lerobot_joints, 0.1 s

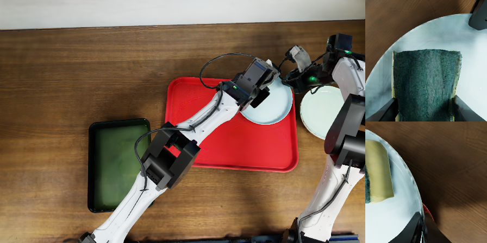R joints -18 134 104 -48 -30 -43, 495 -316 42, 32 42 -85, 54 -82 -20, 4. L joints -45 154 133 -24 -1 8, 484 -222 37, 50 -47 -73, -75 -65 -10, 39. Camera 36 37 898, 36 -2 -93, -4 -100 0
{"right_j1.pos": -17.6, "right_j2.pos": 133.9, "right_j3.pos": 104.1, "right_j4.pos": -48.5, "right_j5.pos": -29.8, "right_j6.pos": -42.6, "right_grip.pos": 4, "left_j1.pos": -45.2, "left_j2.pos": 154.4, "left_j3.pos": 132.8, "left_j4.pos": -24.3, "left_j5.pos": -1.2, "left_j6.pos": 8.1, "left_grip.pos": 42}

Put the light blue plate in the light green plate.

{"right_j1.pos": -17.7, "right_j2.pos": 133.9, "right_j3.pos": 104.3, "right_j4.pos": -48.6, "right_j5.pos": -29.7, "right_j6.pos": -43.0, "right_grip.pos": 0, "left_j1.pos": -47.2, "left_j2.pos": 156.0, "left_j3.pos": 133.9, "left_j4.pos": -24.1, "left_j5.pos": -2.1, "left_j6.pos": 6.9, "left_grip.pos": 30}
